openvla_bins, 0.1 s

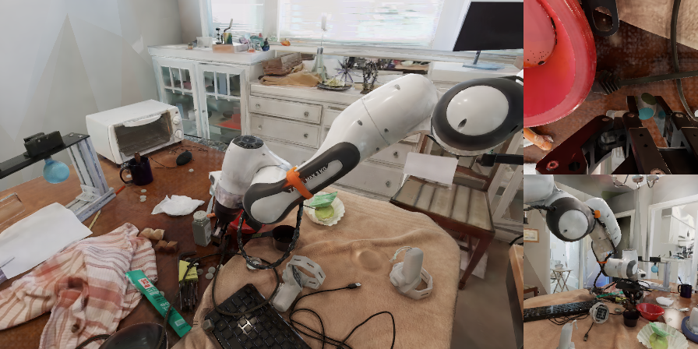R -129 191 827, -29 78 56, -24 50 -83, 23. Camera 625, -1 -86 -51

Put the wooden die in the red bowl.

136 113 139 127 133 128 0
